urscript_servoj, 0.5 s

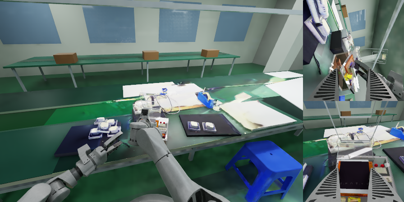R joints -57 17 -32 -87 20 -40 -54, 522 46 150, 83 -11 -54, -13 -99 0, 87. L joints 84 43 11 -81 -104 22 -39, 398 211 133, 81 -59 0, -13 -18 98, 85. Base. Camera -118 26 685, 87 0 -50, 0 -100 1
servoj([-0.9893, 0.2978, -0.5553, -1.5191, 0.3538, -0.6987, -0.9403]) # right
rq_move(70) # right
servoj([1.4724, 0.7487, 0.1968, -1.4077, -1.8089, 0.3797, -0.6773]) # left
rq_move(75) # left
set_base([0.000, 0.000, 0.0000])

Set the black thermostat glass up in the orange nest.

servoj([-0.9861, 0.2957, -0.5553, -1.5034, 0.3530, -0.6852, -0.9336]) # right
rq_move(93) # right
rq_move(72) # left
set_base([0.000, 0.000, 0.0003])
